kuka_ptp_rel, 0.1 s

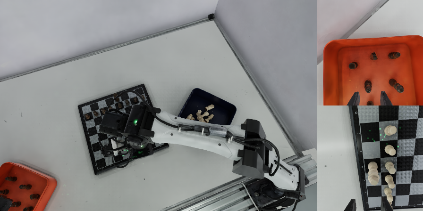R joints 54 138 130 -76 -3 -31, 276 5 98, 1 12 -99, 100 -8 0, 31. L joints -2 68 39 -37 -19 -43, 261 451 102, 39 33 -86, 69 -72 4, 25. Camera 127 -12 771, 36 -14 -92, -36 -93 0

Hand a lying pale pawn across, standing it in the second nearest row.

R: PTP_REL {A1 -0.61, A2 -2.39, A3 -4.00, A4 1.66, A5 -0.26, A6 -1.15}
R: GRIP(31.7)
L: PTP_REL {A1 -2.59, A2 -0.49, A3 0.23, A4 -0.30, A5 0.81, A6 -0.67}
L: GRIP(26.1)
